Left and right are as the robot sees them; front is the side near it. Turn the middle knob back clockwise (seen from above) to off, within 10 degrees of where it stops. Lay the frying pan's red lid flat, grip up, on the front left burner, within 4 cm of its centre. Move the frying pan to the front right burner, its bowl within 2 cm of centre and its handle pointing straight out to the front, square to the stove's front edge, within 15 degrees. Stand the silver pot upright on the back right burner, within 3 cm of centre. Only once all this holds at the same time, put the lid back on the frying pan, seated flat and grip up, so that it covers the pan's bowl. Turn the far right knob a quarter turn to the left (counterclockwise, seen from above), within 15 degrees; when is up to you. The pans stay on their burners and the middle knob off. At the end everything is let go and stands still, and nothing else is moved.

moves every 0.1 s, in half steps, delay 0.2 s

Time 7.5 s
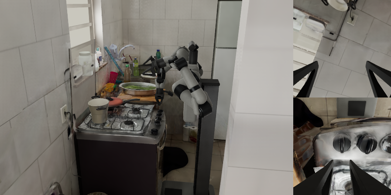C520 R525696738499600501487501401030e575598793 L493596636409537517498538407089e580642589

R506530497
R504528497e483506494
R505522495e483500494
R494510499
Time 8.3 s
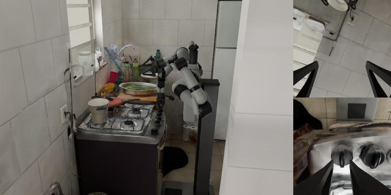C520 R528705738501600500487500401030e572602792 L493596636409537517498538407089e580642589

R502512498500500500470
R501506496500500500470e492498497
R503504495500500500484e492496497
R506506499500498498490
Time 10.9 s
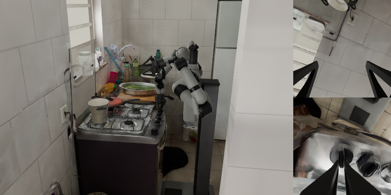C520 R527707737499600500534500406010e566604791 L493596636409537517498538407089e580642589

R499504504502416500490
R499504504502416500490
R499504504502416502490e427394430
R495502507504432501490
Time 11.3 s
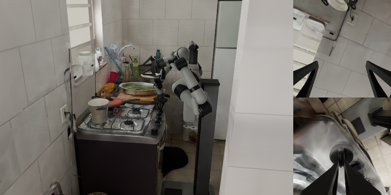C520 R527707737500600498582499442010e560605788 L493596636409537517498538407089e580642589

R495502507504440501490e424392404
R493502507504466501516
R495502505504490501516
R497504505502500502514
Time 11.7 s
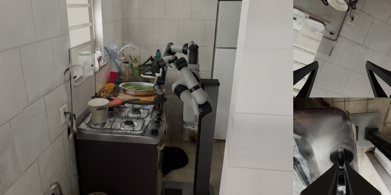C520 R528707737500600499598500482010e549588776 L493596636409537517498538407089e580642589

R499502504
R499502504
R499502504
hold
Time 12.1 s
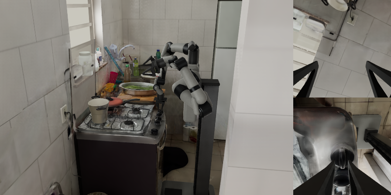C520 R527707737500600500599500484024e547587774 L493596636409537517498538407089e580642589

hold
hold
hold
hold
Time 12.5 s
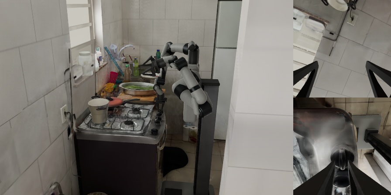C520 R527707737500600500599500484024e547586773 L493596636409537517498538407089e580642589

R500478498500502500505
R499456494500502500505
R495454466500508500500
R492464445500514498500e482478474
R488472433498512500500e474486471
R488484431498508502500
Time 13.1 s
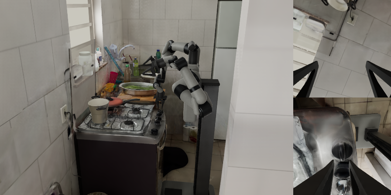C520 R527701734500600501598500478028e548583772 L493596636409537517498538407089e580642589

R485492425498510502500
R493498422500512498500
R497506424499512496500
R492508428500512500500
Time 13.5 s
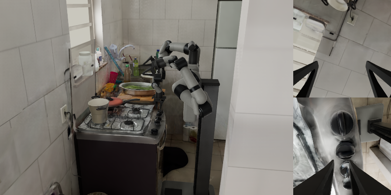C520 R524698720499600500595501469028e542584767 L493596636409537517498538407089e580642589

R493508438500510500500
R497504454498506498500
R496514470500504498500
R495522479500504500500
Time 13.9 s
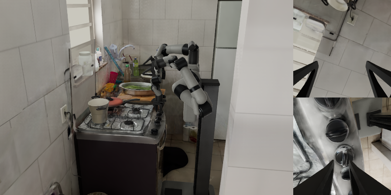C520 R522699707499600500592501461028e534589762 L493596636409537517498538407089e580642589

R499522480
R499516482498502500500
R498512484e492522501
R499512490e494520503
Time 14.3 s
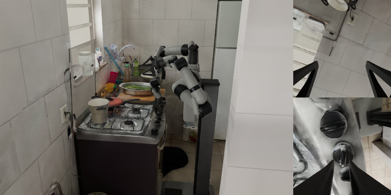C520 R522703704500600501591501459028e531593760 L493596636409537517498538407089e580642589

R499512494
R498514500
R498516498
R500514500
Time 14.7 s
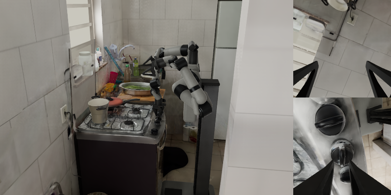C520 R522705702500600500591500458028e529596759 L493596636409537517498538407089e580642589

R500508498500500500472
R499502496498500500472
R497500496498500500485
R496500499498500502490
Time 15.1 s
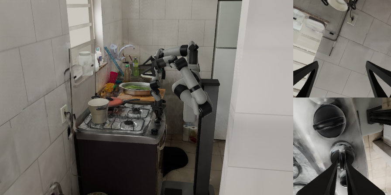C520 R522707703500600500591500458013e529598759 L493596636409537517498538407089e580642589

R496500499498500502490
R496500499498500502490
R495500497
R495500497
R495500497
R495500497
R495500497
R495500497
R495500497
R495500497
R495500497
R495500497
R495500497
R495500497
R495500497
R495500497498518502490
R495500497498536502490
R496502499500564502490
R496502499498584500490
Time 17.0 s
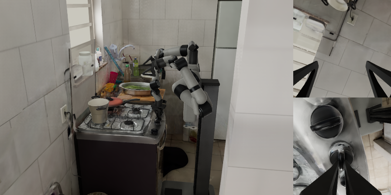C520 R522707702500600500587500451010e530598760 L493596636409537517498538407089e580642589

R496502501498592500490
R498502498498592500490
R498502498498590502490
R498502500498590502490e537534547
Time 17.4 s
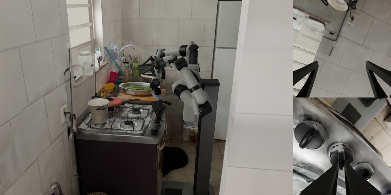C520 R522707702501600501547500412010e534600767 L493596636409537517498538407089e580642589

R498502500498574500490e530534538
R498502498498556500490
R496502501498528500516
R496500499498510500516
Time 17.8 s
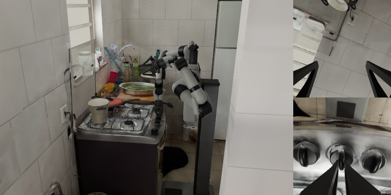C520 R522707702500600501493501400010e539604774 L493596636409537517498538407089e580642589

R498500498498502500514
R494498499
R494498499
R494498499
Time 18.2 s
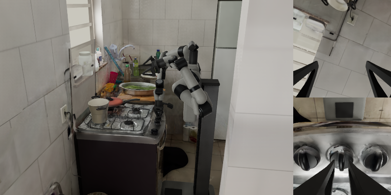C520 R522707702501600500486500401024e540605775 L493596636409537517498538407089e580642589

R496500499
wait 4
R496478501
R494456501
R467436507501506506511
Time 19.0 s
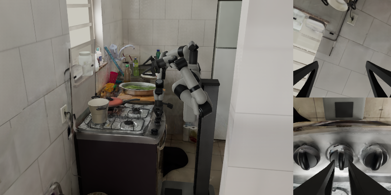C520 R522707702500600500484500401024e540605775 L493596636409537517498538407089e580642589

R434428519506510511511
R423444527508512511507
R435462523507508509500
R439472523507508507500
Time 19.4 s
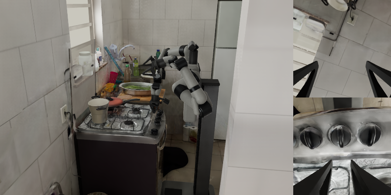C520 R512696704495600501478499402034e543599776 L493596636409537517498538407089e580642589

R466484515505506503500
R460480514505506505500
R452480517505508505500
R432474522505510509500
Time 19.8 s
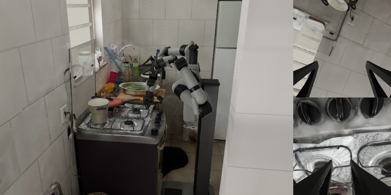C520 R501691707490599504472501404034e543596776 L493596636409537517498538407089e580642589

R461482510505504505500
R467486509505502503500
R451482513505506505500e492506497
R430476522505510509500e490506497
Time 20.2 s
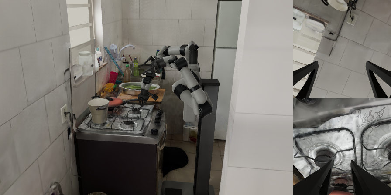C520 R491687711486599507466502406034e542595775 L493596636409537517498538407089e580642589

R463488511503504506500
R471498512505502503500
R456492518505506505500
R435482525507510509500
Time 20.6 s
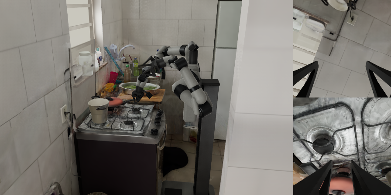C520 R480682715480598510460502408034e541595775 L493596636409537517498538407089e580642589

R460488514505504505500
R463492511505502503500
R452490519505506505500
R433484528505510509500
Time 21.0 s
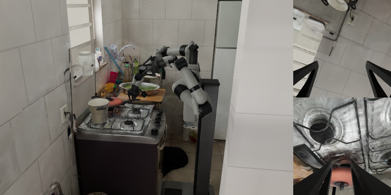C520 R470680719477596514455502411034e539595773 L493596636409537517498538407089e580642589

R464492513505504505500
R465494513505504505500
R452492519505506505500
R436490531505508507500
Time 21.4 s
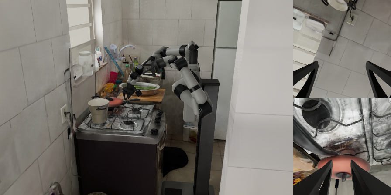C520 R460678724473594518449501414034e537596772 L493596636409537517498538407089e580642589

R462494518505504505500
R467498511503502504500
R452494515503506506500
R435490529505510509500
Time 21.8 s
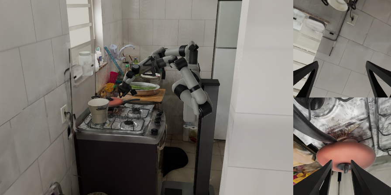C520 R450676730469593522444501417034e534597770 L493596636409537517498538407089e580642589

R464494513503504506500
R470498504503500504500
R463498507503502504500
R456492514503506506500
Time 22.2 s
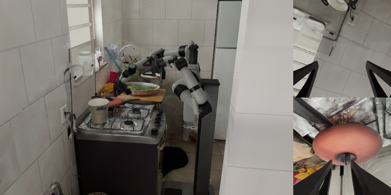C520 R440674736466590526439500421034e531599767 L493596636409537517498538407089e580642589

R467494509503502506500
R474498502503500504500e488516490
R485500494e491514495
R489502495
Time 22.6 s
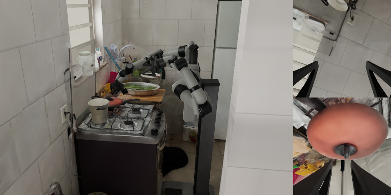C520 R433672740464588530436500423034e529601764 L493596636409537517498538407089e580642589

R490504499502500500500
R486502502
R488498498
R488496498502500502500
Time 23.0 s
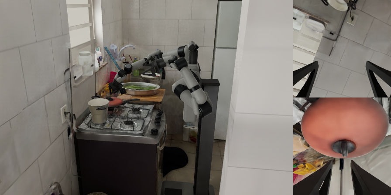C520 R430672741463588530435499424034e527602763 L493596636409537517498538407089e580642589

R488498498
R489500495
R493500495
R499502490
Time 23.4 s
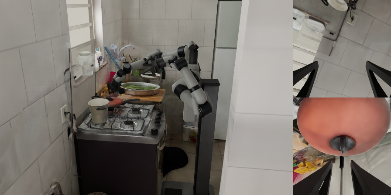C520 R427672742463587531434499425034e526603762 L493596636409537517498538407089e580642589

R501502490
R501500492
R499500492
R499500494
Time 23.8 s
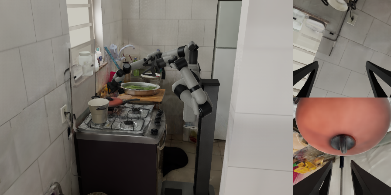C520 R427672742463587532434499425034e526603761 L493596636409537517498538407089e580642589

R499500496
hold
hold
R495520505500496500500
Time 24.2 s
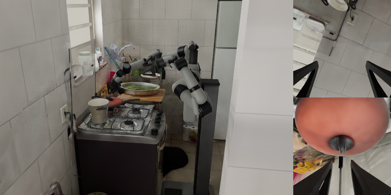C520 R427672741463587531434499424034e526603761 L493596636409537517498538407089e580642589

R491538507498492500500
R487552510496492501500
R485552510498494500500
R482540505
R486530498
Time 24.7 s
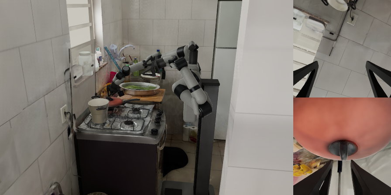C520 R425679744462587530438499422034e525607760 L493596636409537517498538407089e580642589

R493516493498498500465
R497504494498500500465
R499500496498500500479
R499500496498500500484
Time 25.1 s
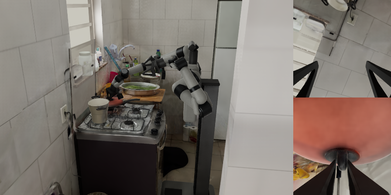C520 R423684745461587530438499421019e523610757 L493596636409537517498538407089e580642589

R500500498498500500484
R498500498498500500484
R502484498
R508468497
R516460498
R518456499
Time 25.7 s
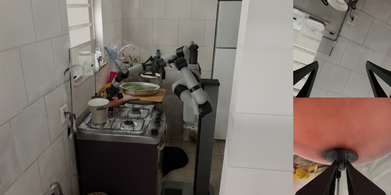C520 R423683744462588528438498421016e523609758 L493596636409537517498538407089e580642589

R507466507
R502480512
R499492510
R501494508
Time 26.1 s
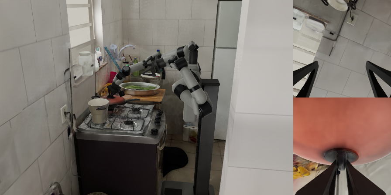C520 R426678743462588527439498420016e525606761 L493596636409537517498538407089e580642589

R501494508
R501492506
R499492504
R498494500
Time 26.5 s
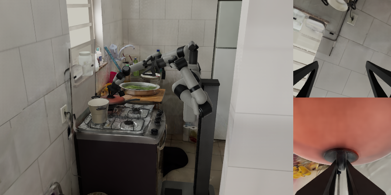C520 R426678743462588528439498421016e525606761 L493596636409537517498538407089e580642589

hold
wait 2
R514490484500496500490
R528480468500492502490
R538468456502488502490
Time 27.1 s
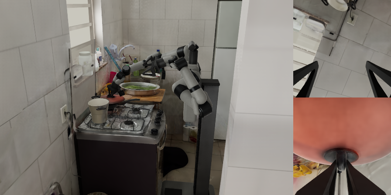C520 R427677743462588528439498421016e526605762 L493596636409537517498538407089e580642589

R541464460502490502490
R541464462502490502490
R540468458502490502490
R542472454502490502490
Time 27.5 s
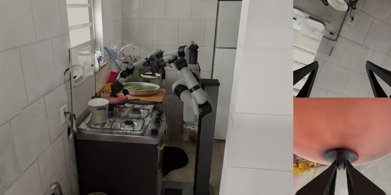C520 R434672734459588526445499416016e529601765 L493596636409537517498538407089e580642589

R542474452500490502490
R541482448500490502490
R539490448502490502490
R538496444502488502490
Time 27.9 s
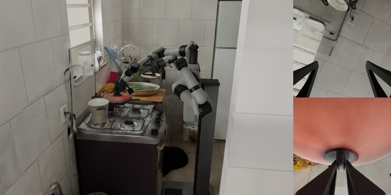C520 R443667724456587523452499413016e532596767 L493596636409537517498538407089e580642589

R536506440502488502490
R533512437502488502490
R531514433502486502490
R531522431500486502490
